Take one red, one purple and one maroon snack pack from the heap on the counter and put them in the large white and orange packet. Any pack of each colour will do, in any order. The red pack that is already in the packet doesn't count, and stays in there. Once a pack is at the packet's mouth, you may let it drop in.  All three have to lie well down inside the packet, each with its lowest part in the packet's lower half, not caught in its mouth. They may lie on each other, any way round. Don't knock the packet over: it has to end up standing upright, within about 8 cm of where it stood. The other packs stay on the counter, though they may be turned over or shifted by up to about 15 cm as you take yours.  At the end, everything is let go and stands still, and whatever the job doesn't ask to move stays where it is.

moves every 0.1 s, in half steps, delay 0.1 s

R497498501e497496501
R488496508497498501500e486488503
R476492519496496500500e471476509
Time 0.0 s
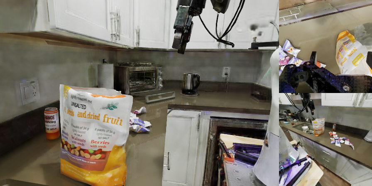C513 R531498379479598495461487409088e654438334

R460486534495494502500e450458516
R441482551492490504500e423442523
R423480570490488505500e398430533
R409484590487488506500e374422541
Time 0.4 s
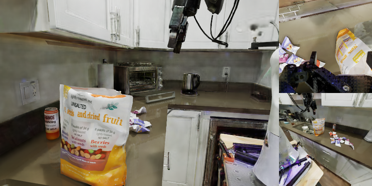C513 R527497382478597493464486408088e649434336

R398492614487488506500e350420554
R390504636488488504500e331422566
R386520658490488505500e315432579
R385536679494488504500e304446592
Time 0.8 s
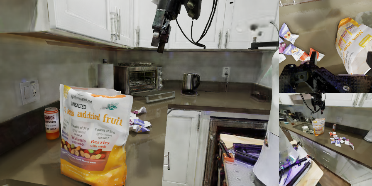C513 R513497400475596487470479407088e629424344

R391556698496488505500e297466604
R398576714500488504500e295486616
R410596727503488503500e296510625
R426614735508488503500e302532632
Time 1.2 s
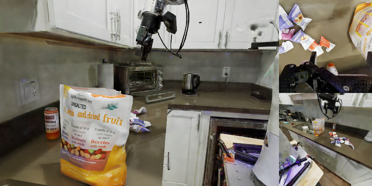C513 R502505424473595485474478406088e607420356

R443630737511488500500e312556635
R460644735513486499500e326576636
R476652728514484497500e342594634
R491656716517482495500e359608629
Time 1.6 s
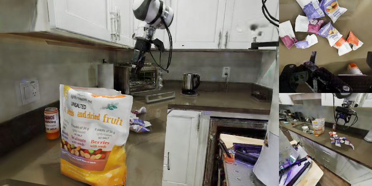C513 R497528461476596489479484404088e580427376

R505658702517482494500e379618622
R513654684517482494500e397624611
R519646663515482493500e414624600
R522632642515480493500e431618588
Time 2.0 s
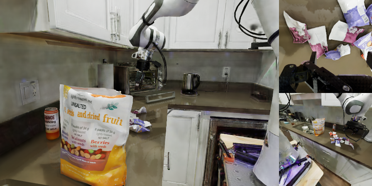C513 R502553487481598494486491401088e564442391

R523616623515482495500e447610574
R518596602512484496500e461596560
R513572581510486497500e473576545
R503544561509488499500e482556532
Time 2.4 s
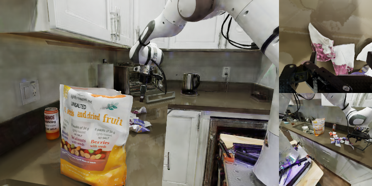C513 R507569499486599497492496400088e557454400

R495518543508492503500e491534520
R490500528505496504500
R488492521504496506500
R489490517502498505500
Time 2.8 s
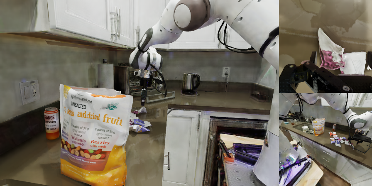C513 R508574504488599499495498400088e555460403

R492492516
R493494514
R496496511
R497500508
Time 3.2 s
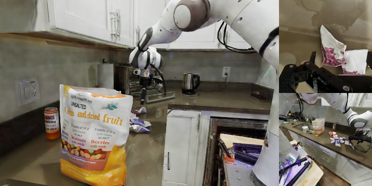C513 R507573505487599500495499400088e555460403

hold
hold
hold
hold
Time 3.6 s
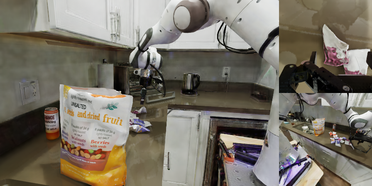C513 R507573506486599500496500400088e555461404

hold
R501498496
R501498496
R501498496
R501498496
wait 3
R495526502500500500493
R490548505500502500493
R486566508500502500495
R486558510
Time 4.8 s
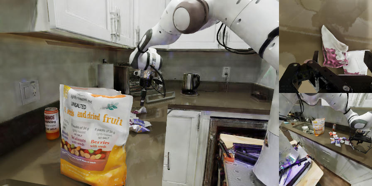C513 R507576505486599499495498400081e555462404

R484554513
R486546516
R486540516506502502500
R486538516506502502500
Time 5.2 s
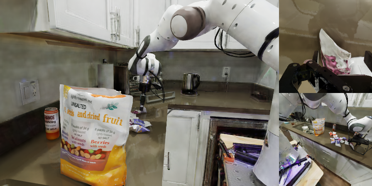C513 R506583505487599498495497400082e553467406

R486534514505502504500
R486530514
R488528515
R489526513
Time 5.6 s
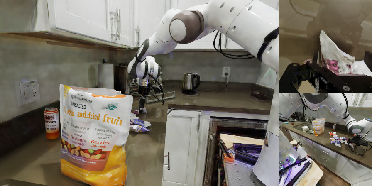C513 R506588505487599498495498400082e553469407

R489526513
R489520513
R489516513
R490512511
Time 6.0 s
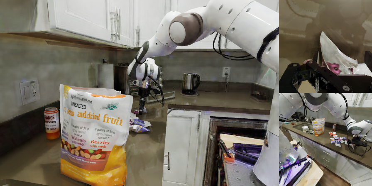C513 R505590505487599498494498400082e552471408

R490508511
R491508512
R491508512
R495508509
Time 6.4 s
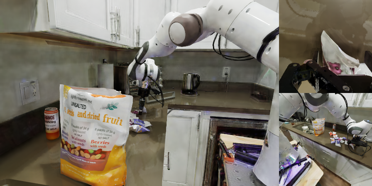C513 R505590506486599499494498400082e552471408

R496506505
R497502503
R497500501
hold
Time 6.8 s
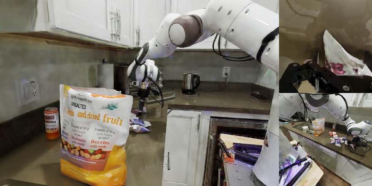C513 R504591507485599500494500400082e552472408

hold
hold
hold
R503500499501500498460
R503500499501500498460
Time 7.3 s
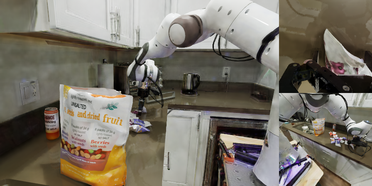C513 R504591507485599500494500400080e552472408

R503500499501500498460
R503500499501500498460
R503500499501500498460
R503500499501500498460
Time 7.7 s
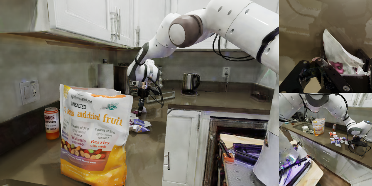C513 R504591507485599501494500400060e552472408

R503500499501500498460
hold
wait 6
R503500497
R503500497
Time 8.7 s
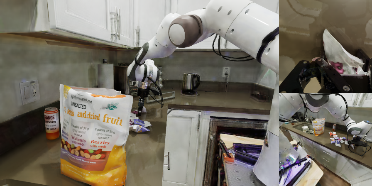C513 R504591507486599501494500400060e552472408

R503500497
R503500497
R503500497
R503500497
R503500497
R503500497
R503500497
R503500497
R503500497
R503500497
R503470497
R503440497
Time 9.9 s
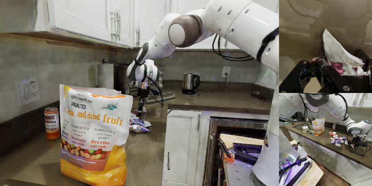C513 R504591507486599501494500400060e552471408

R496396488496496505490
R488360474491492512490
R480344446486482520490
R476342421484474526490
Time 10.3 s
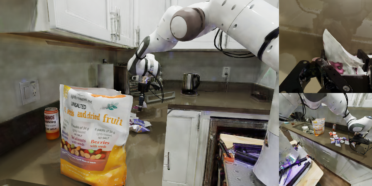C513 R504580506485599500495500400060e554465405

R471358393482468532490
R464376372481466535490
R458388359479466539490
R455394356478466541490
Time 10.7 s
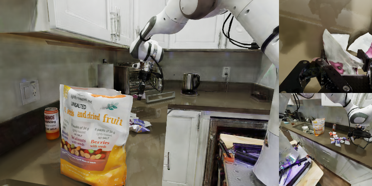C513 R501562493476597491509492401060e560451399

R456392358480466542490
R457390361482466542490
R457386363482466544490
R458384365482466544490
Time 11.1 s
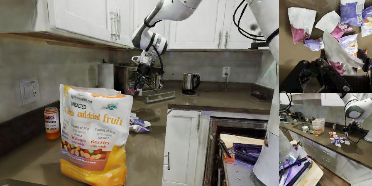C513 R496550473465590476526485405060e568439392

R457384369483466545490
R458384372484468543490
R458386372484468543490
R455386373484468543490
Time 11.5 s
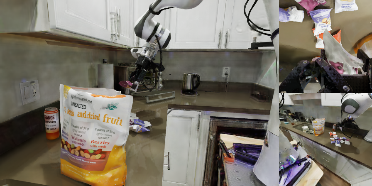C513 R490537452456581461544481412060e575432385

R459396387485472541490
R463406403488476538490
R465414415489480536490
R472428443491486531490
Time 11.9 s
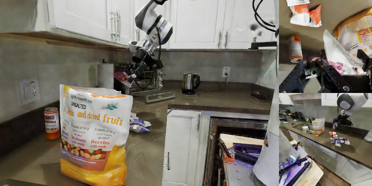C513 R486527434453572449558481421060e579428379

R469430444491486531490
R467428439491484531490
R462424429490482533490
R467432445493486530490
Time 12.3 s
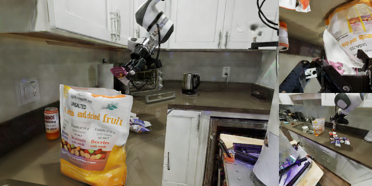C513 R484522423451565441565482426060e582426376

R466432443493486530490
R466430436493484531490
R461428426489482534490
R466436443492486529490
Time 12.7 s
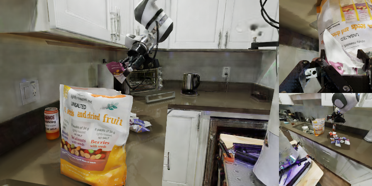C513 R481517412452559435572485432060e583425374

R466438441491486531490
R464438436490486533490
R462436424489484534490
R466442443492488529490
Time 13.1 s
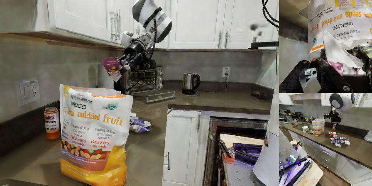C513 R478513400453550428579488440060e583424372

R465444440492488529490
R462446435491488531490
R460448423489486534490
R464452442491488531490
